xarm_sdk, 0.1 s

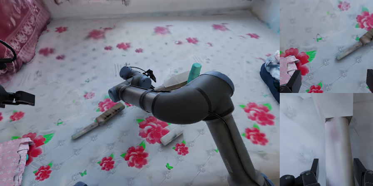R 741 -187 31, 17 -65 -74, -96 -26 0, 50. L 368 368 413, 47 1 -88, 1 -100 0, 87. Camera -6 9 841, 67 -8 -74, -10 -99 2
right.set_servo_cartesian([741.1, -186.8, 31.4, 179.6, -42.5, -74.5])
right.set_gripper_position(484)
left.set_servo_cartesian([367.8, 367.6, 413.2, -179.9, -28.2, 0.6])
left.set_gripper_position(846)

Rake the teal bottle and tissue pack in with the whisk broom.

right.set_servo_cartesian([727.4, -195.5, 33.4, 179.5, -42.5, -75.9])
right.set_gripper_position(87)
